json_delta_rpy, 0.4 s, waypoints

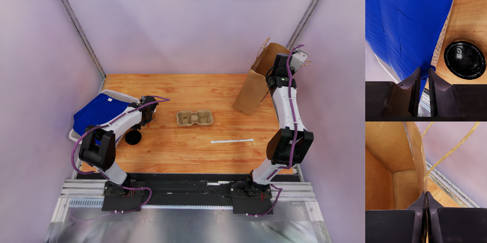R 469 -451 299, 68 -62 -39, -70 -71 -7, 2. L 300 315 117, 38 60 -70, -14 -71 -69, 12. Camera -172 12 954, 51 1 -86, 1 -100 -1

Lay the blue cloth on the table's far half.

{"right": {"position": {"x": -0.1, "y": 0.0, "z": -0.8}, "rotation": {"roll": 0.0, "pitch": 0.1, "yaw": 0.0}, "grip": 0.00}, "left": {"position": {"x": -2.8, "y": 1.8, "z": -4.2}, "rotation": {"roll": 0.4, "pitch": 1.0, "yaw": 0.6}, "grip": 0.00}}
